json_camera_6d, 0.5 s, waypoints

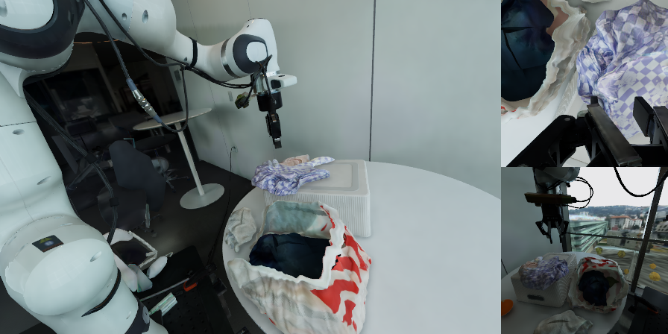R 88 -81 687, 21 90 39, 0 -40 92, 40. Camera 557, -20 -90 -40
{"arm": {"position": [0.088, -0.081, 0.687], "rotation": [-0.979, 0.188, 0.083, 0.002, -0.398, 0.917], "gripper": 0.040}}

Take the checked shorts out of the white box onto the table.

{"arm": {"position": [0.121, 0.042, 0.731], "rotation": [-0.980, 0.185, 0.077, -0.005, -0.405, 0.914], "gripper": 0.040}}
